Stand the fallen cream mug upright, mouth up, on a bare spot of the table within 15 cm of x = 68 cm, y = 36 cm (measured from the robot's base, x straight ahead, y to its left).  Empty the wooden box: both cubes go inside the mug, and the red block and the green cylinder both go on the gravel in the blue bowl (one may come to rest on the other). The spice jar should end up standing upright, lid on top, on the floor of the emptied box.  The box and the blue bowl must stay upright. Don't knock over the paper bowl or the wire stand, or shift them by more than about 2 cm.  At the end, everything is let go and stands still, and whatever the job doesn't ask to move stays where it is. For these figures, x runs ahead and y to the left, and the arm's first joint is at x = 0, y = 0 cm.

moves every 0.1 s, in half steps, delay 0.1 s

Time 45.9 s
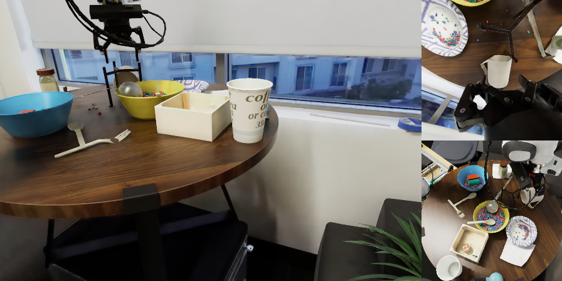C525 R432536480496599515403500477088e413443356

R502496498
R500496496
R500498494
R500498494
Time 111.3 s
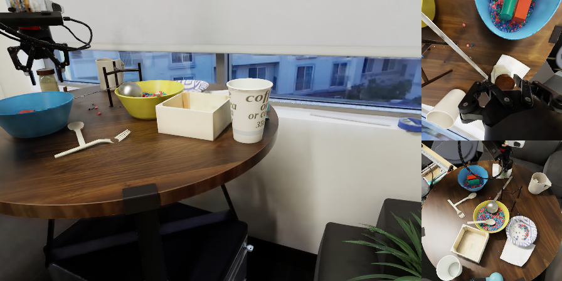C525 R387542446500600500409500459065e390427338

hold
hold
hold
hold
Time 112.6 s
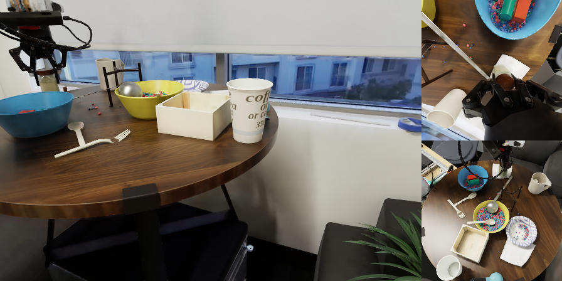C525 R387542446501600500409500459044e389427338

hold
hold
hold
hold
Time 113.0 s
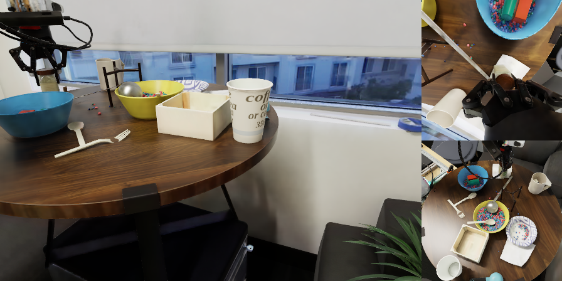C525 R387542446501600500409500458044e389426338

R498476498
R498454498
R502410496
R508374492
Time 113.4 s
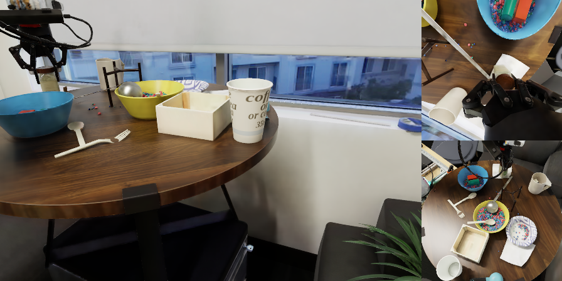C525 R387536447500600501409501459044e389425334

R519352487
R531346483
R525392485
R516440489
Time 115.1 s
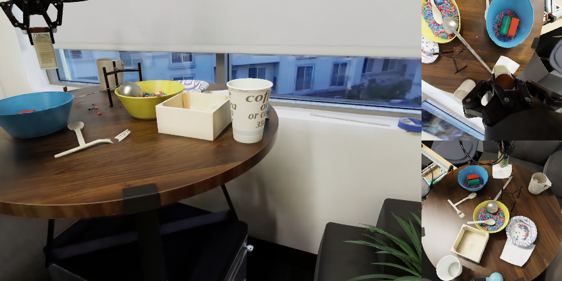C525 R392515445500600500409500459044e390423327

R566486455500516500490
R579480442502518500490
R581480432502518500490
R555484441502512500490
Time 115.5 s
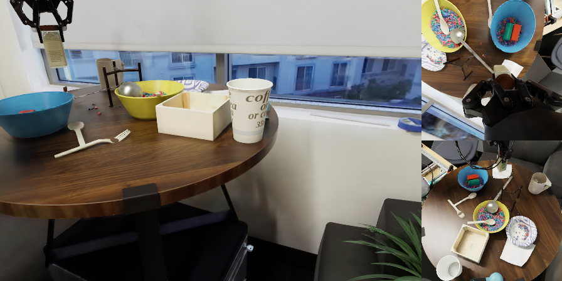C525 R403513440500600499406500466044e391422324

R553486442502512500490
R557490441502514500490
R571490439502516500490
R558494449502512500490
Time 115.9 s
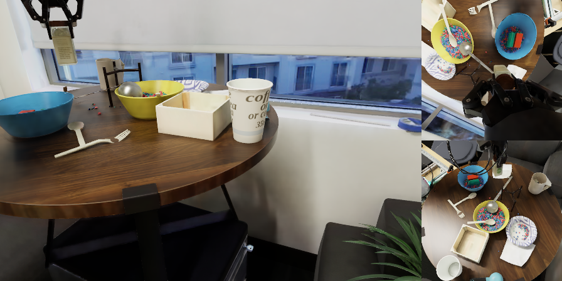C525 R412511434500600499404500473044e392421319

R562494449502512500490
R564496449502512500490
R576496445502514498490
R558496453502512498490
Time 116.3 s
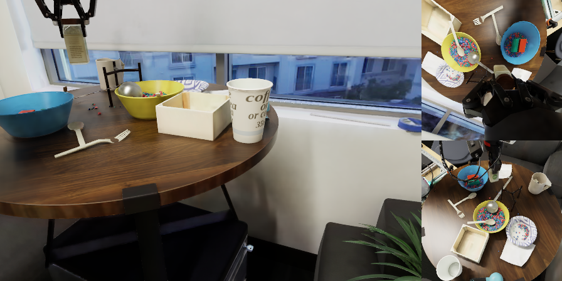C525 R422510429499600499402499480044e392421316

R562498453502512498490
R568498453500512498490
R580500450500514498490
R564502457500510498490
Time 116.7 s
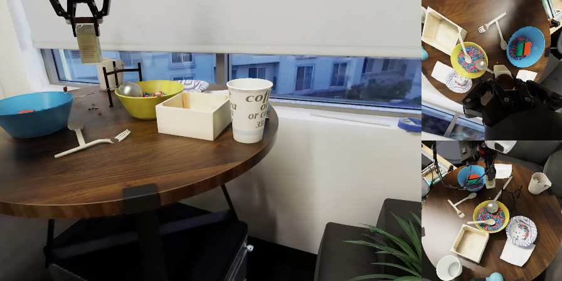C525 R432510424499600500401499488044e393420314

R568502459500510496490
R570502459500512496490
R582502454500514496490
R566502461500510496490
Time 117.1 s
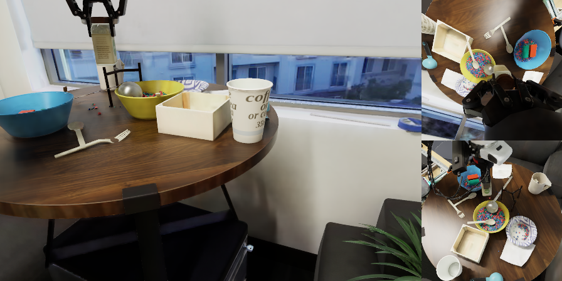C525 R443510420498600500400498495044e395420313

R570502463500510496490
R574502465500512494490
R586504462500514494490
R571502471500510494490
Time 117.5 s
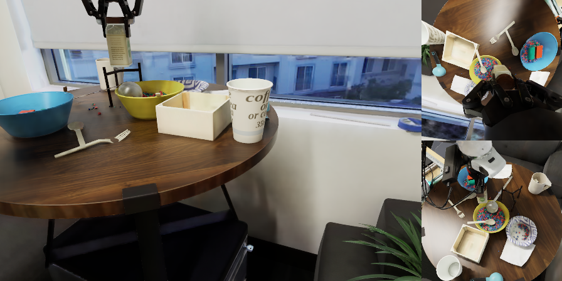C525 R453510414497600500400497503044e396420312

R579504472500510494490
R585504474500512494490
R597506472498514494490
R579506478498510494490
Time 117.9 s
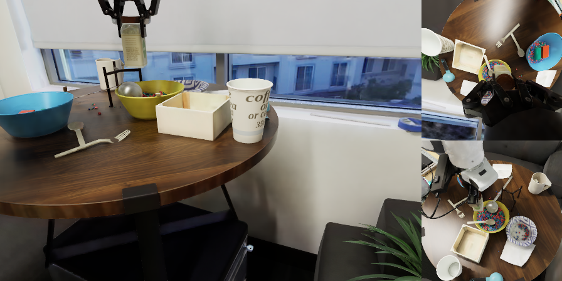C525 R465510409497600501401497511044e397421313

R581506478498510494490
R583506478498512494490
R595506474498514494490
R577506479498510494490
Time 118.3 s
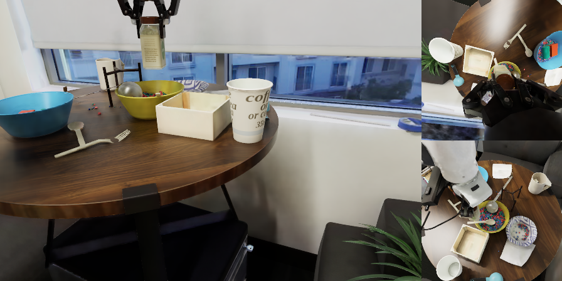C525 R474511406498600500401498517044e400421315

R579512478498510496490
R581518478500512496490
R591522476500514496490
R577548483500512496490
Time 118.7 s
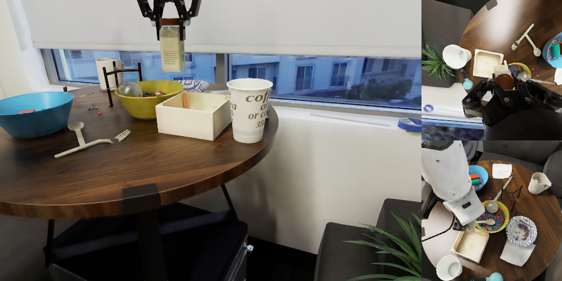C525 R486513400499600499403499524044e403422319

R562570491502508498490
R544590500
R528598505
R518596505
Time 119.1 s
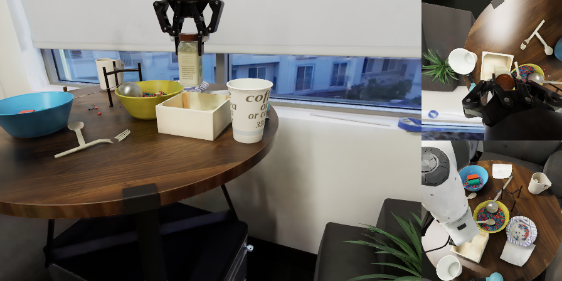C525 R492522399498600499404499527044e406424323

R510584504
R506564502
R506550500504500496490
R506540500504500496490
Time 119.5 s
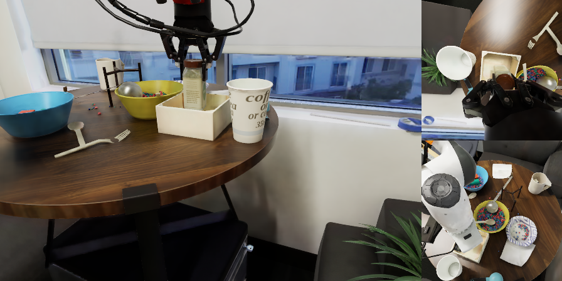C525 R492534400498600498404499527044e409426328

R504536500506500496490
R504532500506500496490
R504530498504500496490
R504526498
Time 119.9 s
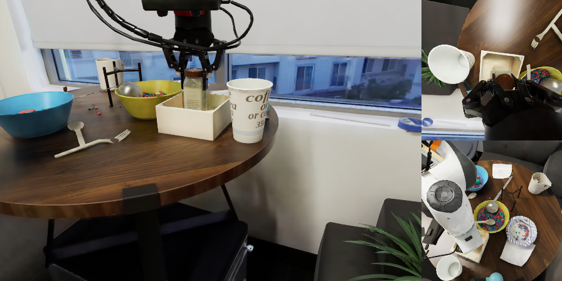C525 R492538400498600498404499527044e409426329

R506524500504500496490
R506524500504500496490
R506524500504500496490
R504518500504498496490
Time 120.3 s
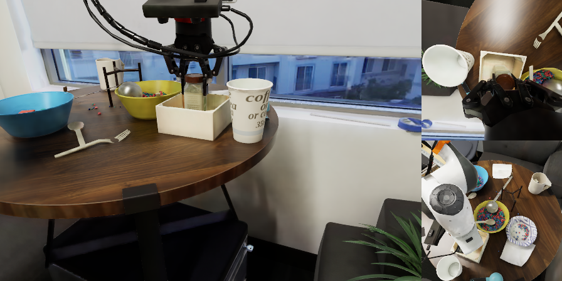C525 R493541400498600498404499528044e410427330

R504512500506498496490
R504508500506498496490
R504506500506500496490
R504506498
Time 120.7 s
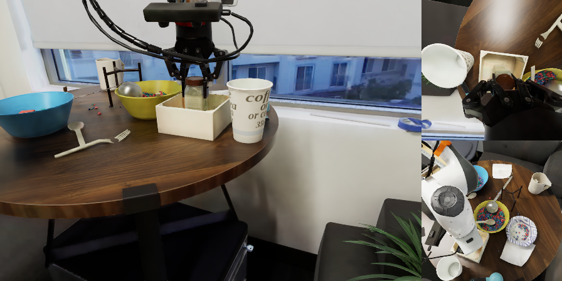C525 R493541400498600498404499527044e410427331

R502506498
R500504496
hold
R496496498
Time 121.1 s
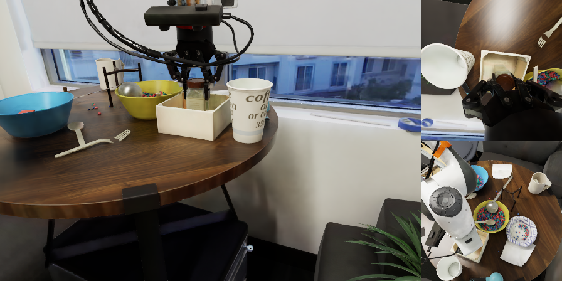C525 R494543400500600500404500527044e410427331

R496496500
R496496500
R496496502
R496496502
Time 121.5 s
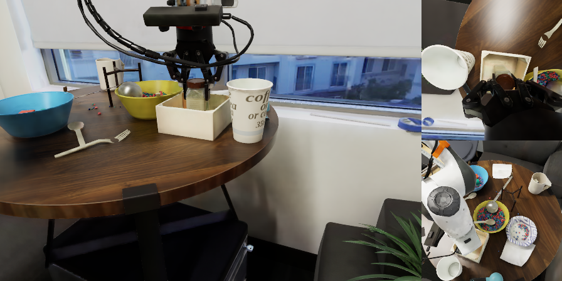C525 R493542399500600500404500527044e410427330

R498498502
hold
hold
hold
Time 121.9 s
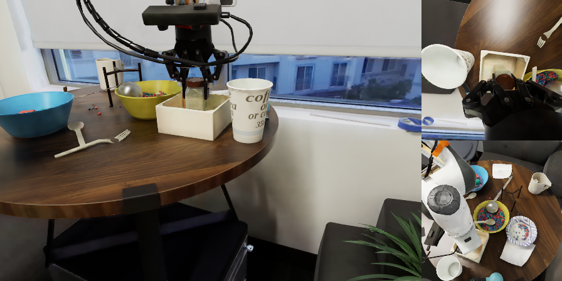C525 R493542400500600500404500527044e410426330

R500500500498500500532
R500500500498500500532
R500500500498500500532
R500500500498500500523
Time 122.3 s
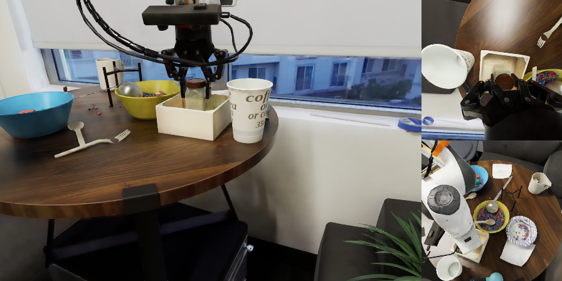C525 R493542400500600500404500527062e410426330

R500502498498500500514
R500502498498500500505
hold
hold
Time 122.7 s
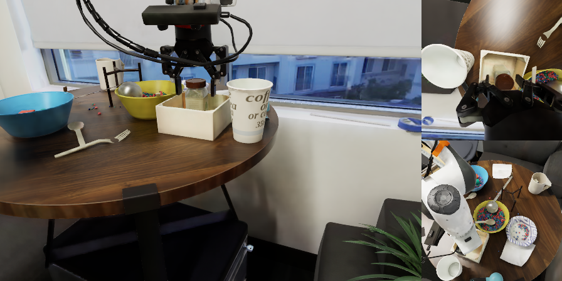C525 R493542400500600500404500527076e409426330

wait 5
R502482498
R502462500
R502430500
R502402500
R494374490
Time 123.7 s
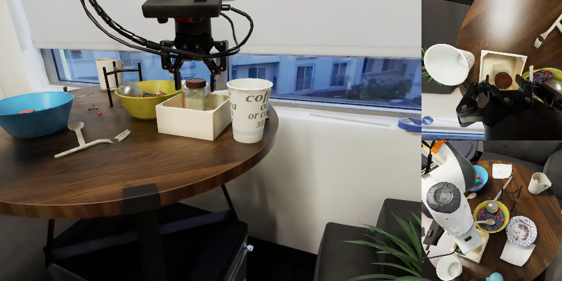C525 R493536400499600500403500526076e408425327

R485360483
R479364477
R477376475
R483418483
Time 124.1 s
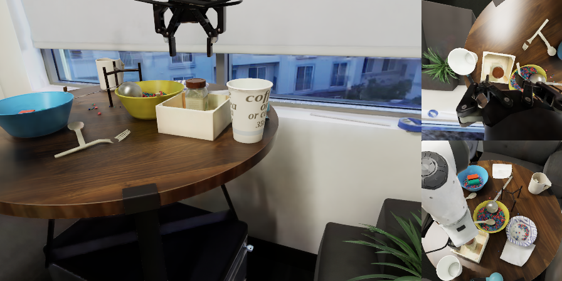C525 R491516398499600500403499526076e405423321

R489456488
R496486496
hold
hold
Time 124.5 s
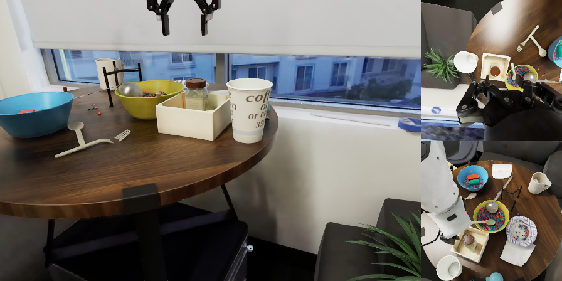C525 R489511396499600501403499526076e403422316

hold
hold
hold
hold
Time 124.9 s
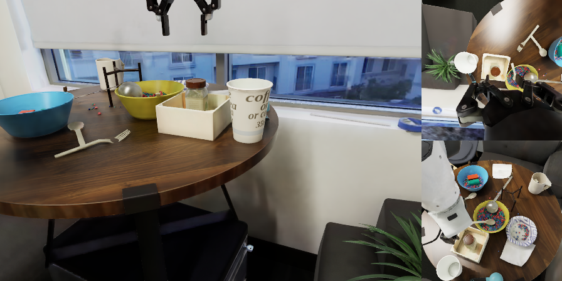C525 R489511396500600500404500527076e403422316

hold
hold
hold
hold
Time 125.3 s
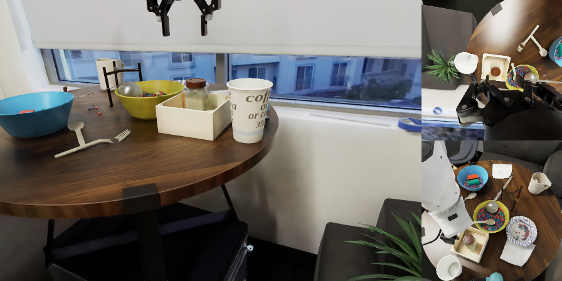C525 R489511396500600499404500527076e403422317

hold
hold
hold
hold
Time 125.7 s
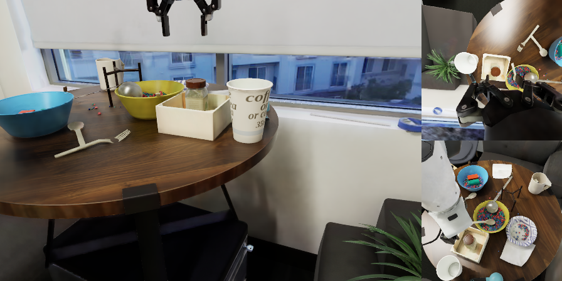C525 R489511396500600499404500527076e403422317

hold
hold
hold
hold
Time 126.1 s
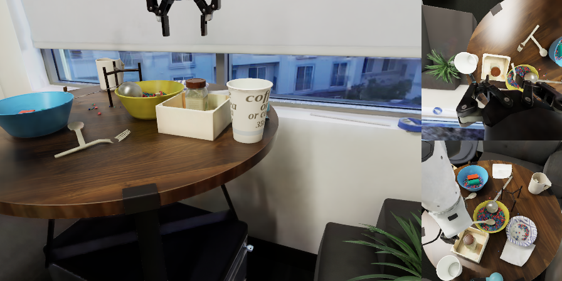C525 R489511396500600499404500527076e403422317

done
